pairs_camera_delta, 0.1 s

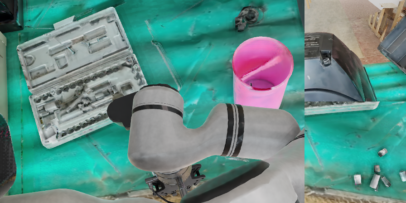R 48 150 800, 13 39 91, 94 -33 0, 18. L -409 -256 694, 12 -53 84, 99 0 -14, 62. Camera 850, -13 -39 -91

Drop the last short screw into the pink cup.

R: position x=+1 y=+6 z=+10 rotation rx=+0.4 ry=+1.2 rz=+2.8
